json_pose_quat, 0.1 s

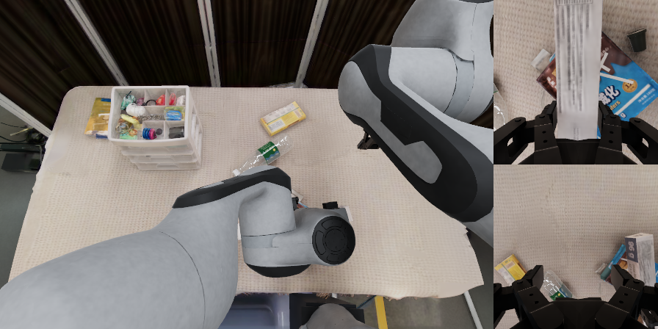R 464 -259 297, -2 -1 -100, -100 -1 2, 78. L 271 -123 122, 23 4 -97, -95 -20 -23, 43. Camera 150 -12 841, 37 2 -93, 5 -100 0
{"right": {"position": [0.464, -0.259, 0.297], "rotation": [0.013, 0.709, -0.705, -0.004], "gripper": 0.078}, "left": {"position": [0.271, -0.123, 0.122], "rotation": [0.089, -0.770, 0.627, -0.077], "gripper": 0.043}}

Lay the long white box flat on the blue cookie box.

{"left": {"position": [0.263, -0.131, 0.110], "rotation": [0.088, -0.767, 0.632, -0.073], "gripper": 0.042}}
